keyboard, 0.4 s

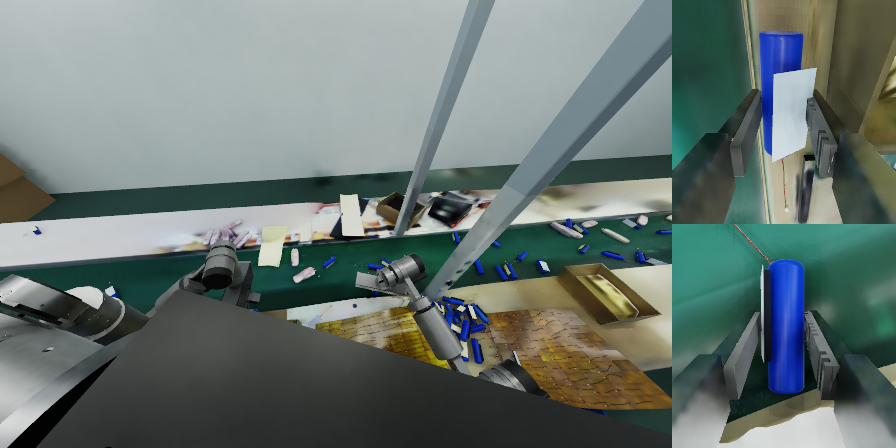R 161 721 344, 10 93 36, 97 -1 -23, 25. L -300 661 223, -12 98 -13, 10 -12 -99, 24. Base. Head 14 46. Camera 716, 0 72 70, 100 0 0

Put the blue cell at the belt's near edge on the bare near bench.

R> r3 s1 x25 L> a2 f25 s2 l1 z15
